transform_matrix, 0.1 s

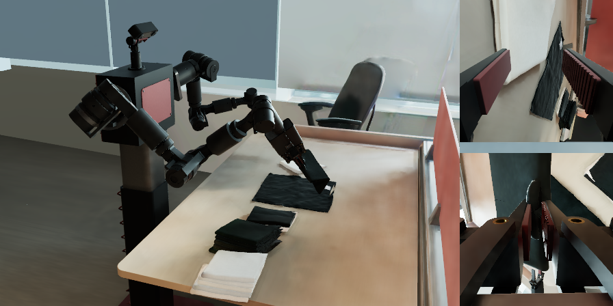R 628 -87 243, 24 63 -74, -74 -38 -56, 9. L 424 544 71, 68 -61 -42, 31 -28 91, 53. Camera 936 -1677 868, -32 88 -34, 94 34 0
right matrix: 0.631 -0.739 0.237 0.628 -0.681 -0.381 0.625 -0.087 -0.372 -0.556 -0.743 0.243; gripper: 0.009
left matrix: 0.666 0.313 0.678 0.424 0.746 -0.278 -0.605 0.544 -0.001 0.908 -0.418 0.071; gripper: 0.053

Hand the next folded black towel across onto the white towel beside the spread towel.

right matrix: 0.546 -0.795 0.263 0.630 -0.741 -0.312 0.594 0.015 -0.390 -0.520 -0.760 0.264; gripper: 0.000
left matrix: 0.669 0.312 0.674 0.424 0.743 -0.280 -0.608 0.542 -0.001 0.908 -0.419 0.069; gripper: 0.055
